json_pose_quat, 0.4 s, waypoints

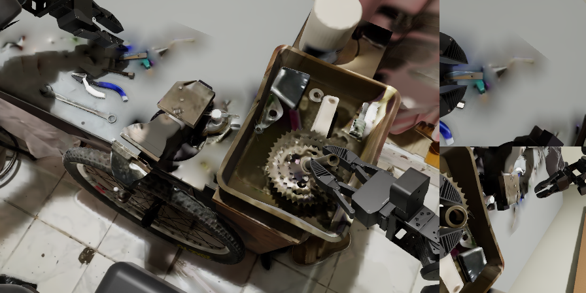R 491 -190 917, 35 84 -41, 93 -37 2, 29. L 582 348 833, 31 -40 -86, -83 -55 -5, 28. Camera 233 -100 1569, 28 13 -95, 46 -89 1
{"right": {"position": [0.491, -0.190, 0.917], "rotation": [0.299, -0.693, -0.472, -0.456], "gripper": 0.029}, "left": {"position": [0.582, 0.348, 0.833], "rotation": [0.105, 0.846, -0.463, 0.241], "gripper": 0.028}}

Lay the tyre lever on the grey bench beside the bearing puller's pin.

{"right": {"position": [0.491, -0.190, 0.897], "rotation": [0.300, -0.694, -0.470, -0.456], "gripper": 0.000}, "left": {"position": [0.582, 0.347, 0.832], "rotation": [0.105, 0.848, -0.461, 0.241], "gripper": 0.029}}
